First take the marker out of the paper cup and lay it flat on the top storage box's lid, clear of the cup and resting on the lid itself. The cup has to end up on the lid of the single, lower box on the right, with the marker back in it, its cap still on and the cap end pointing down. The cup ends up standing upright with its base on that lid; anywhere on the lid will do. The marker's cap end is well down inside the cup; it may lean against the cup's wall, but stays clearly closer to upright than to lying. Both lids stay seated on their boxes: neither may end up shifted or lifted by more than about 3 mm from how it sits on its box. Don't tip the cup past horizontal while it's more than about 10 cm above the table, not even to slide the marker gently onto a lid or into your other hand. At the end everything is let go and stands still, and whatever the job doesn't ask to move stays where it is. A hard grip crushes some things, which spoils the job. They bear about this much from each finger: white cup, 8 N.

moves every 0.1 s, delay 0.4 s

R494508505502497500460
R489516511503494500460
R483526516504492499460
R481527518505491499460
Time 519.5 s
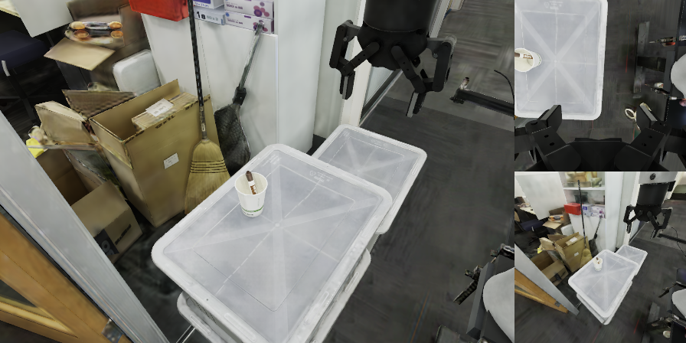C544 R542567347501600497581497441085e637482280

R482523516505491499460
R484522515505491499469
R483524517505491499478
R481526518505491500487
R481526517505490499500
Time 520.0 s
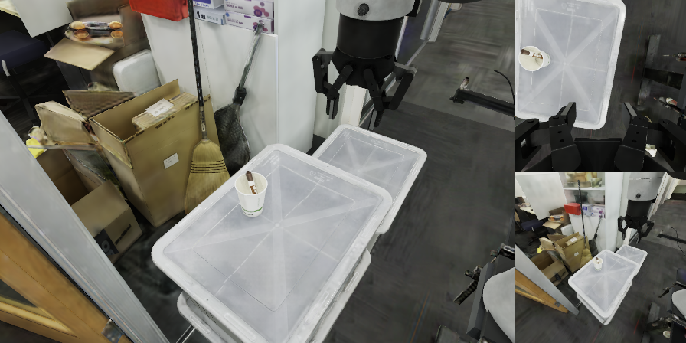C544 R535577353502600503588500452049e628478287

R482524518505490499500
R483523517505491499500
R482525518505491500500
R482526518505490500500
R482525518505490499500
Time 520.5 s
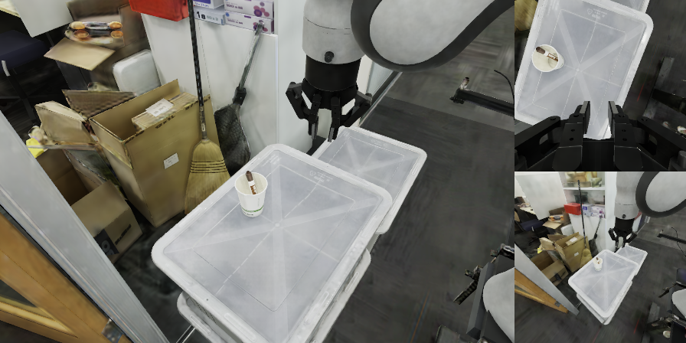C544 R526590361501599513595503469023e614474296

R482525519505491499500
R481524518506491499500
R482525517505491500500
R482525517505491500500
R482525519505491500500
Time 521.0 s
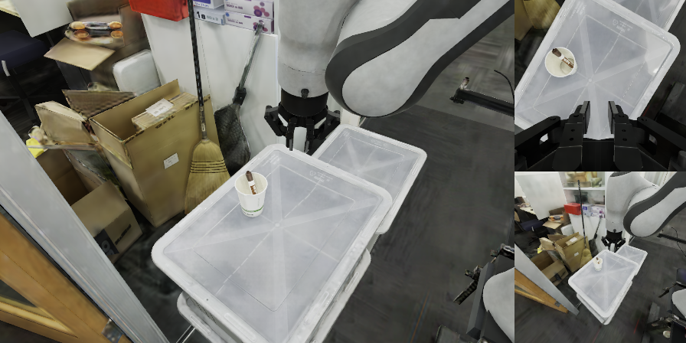C544 R516603370499598521599504487023e598475307

R482525519506491499500
R481526518506491499500
R481525518506491500500
R481525518505491500500
R483527517504492500500
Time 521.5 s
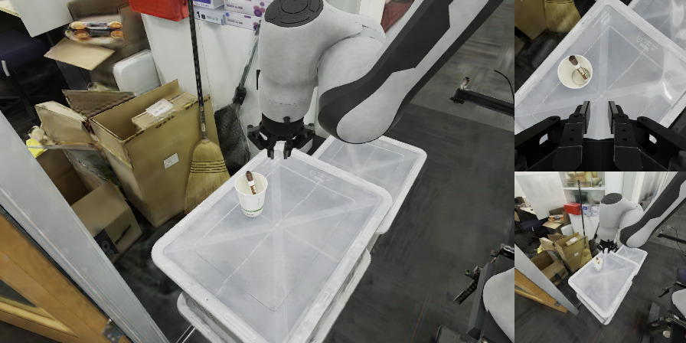C544 R508615377495596529600504503023e584479318

R483528517505492500500
R484528515505492500500
R489526511503495500500
R493522508
R496517506501499500500
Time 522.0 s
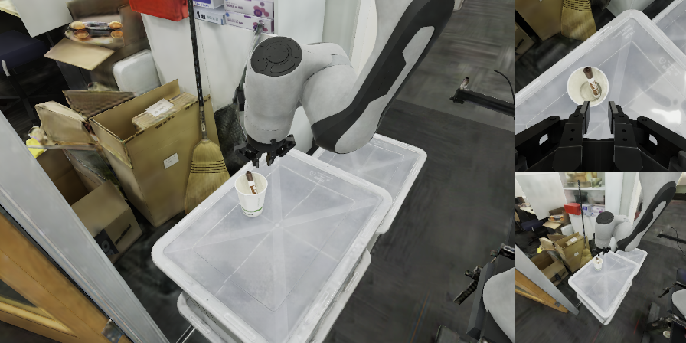C544 R498630387490593536598502522023e569489329

R497514505
R497512503501499500500
R498508502
R498507502
R499507502
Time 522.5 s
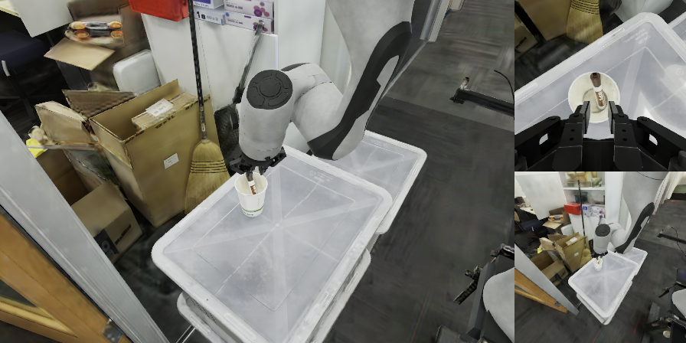C544 R494642391488591539596500528023e558499333

R500508502
R499508501
R499507502
R499506501
R500503501
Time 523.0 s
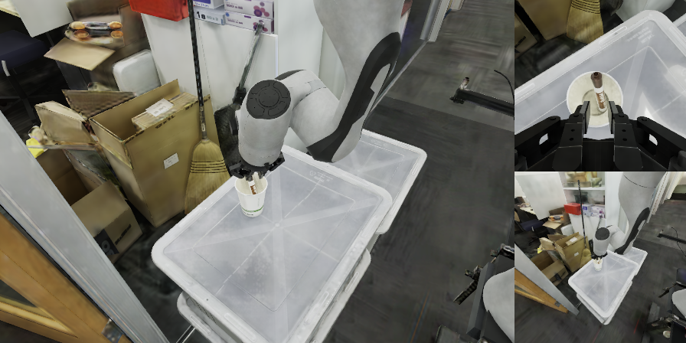C544 R493646392488591539596500529023e555502334

hold
hold
hold
hold
R498510507501497500500
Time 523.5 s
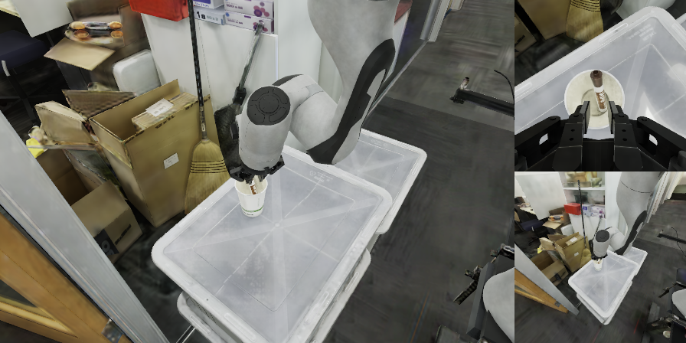C544 R493648392488591539596500529023e553505335

R496517512500496500500
R496517511
R497513509500498500500
R496508506
R497511506
R498511505
R498507504
R498505504
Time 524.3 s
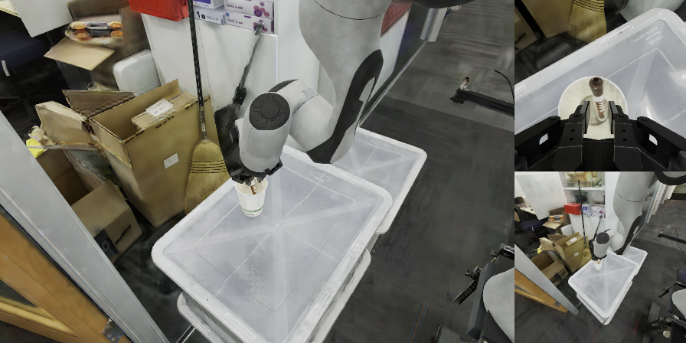C544 R492654396486591539594500533023e550511337

R499507504
R499508504499499500500
R499507503
R499504502
R499502500
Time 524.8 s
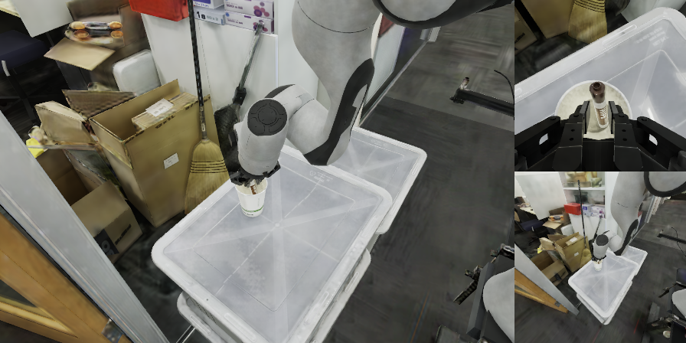C544 R491658398486591540594500533023e548515338

hold
hold
hold
R500501501500500500478
R500501501500500500478
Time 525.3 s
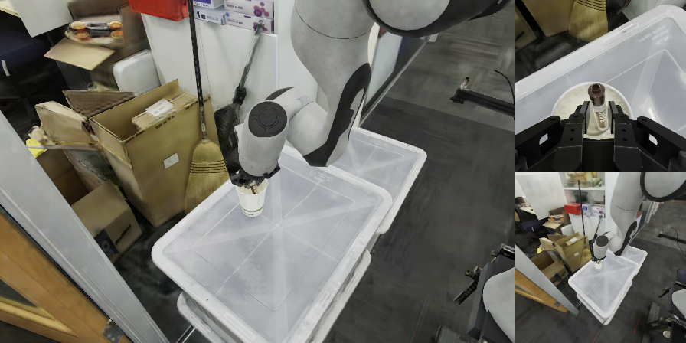C544 R491661399486591539594500534023e547517340

R500501501500500500482
R500501500500500500484
R500501500500500500484
R500500500500500500484
R500489500
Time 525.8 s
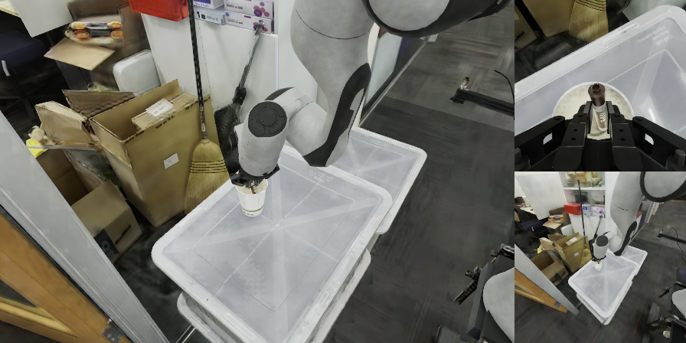C544 R490661399486591539594500534016e547516340

R500477500
R501457500
R502448499
R504445498
R505448497498501499490
R515468499492505498490
R524486502486508497490
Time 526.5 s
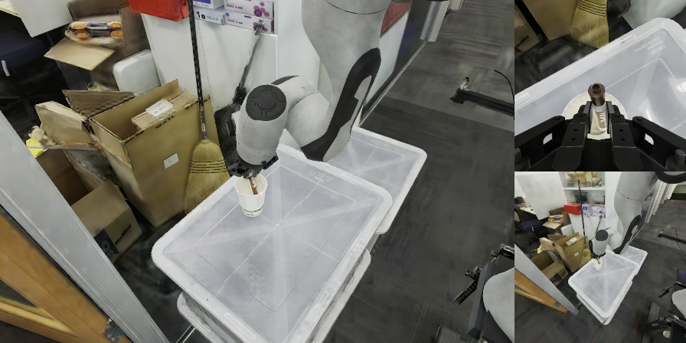C544 R490652400485591539594500534016e552510340

R528504503483509497490
R525507504484508498490
R522508501484508498490
R522508501484509498490
R523510504484508498490
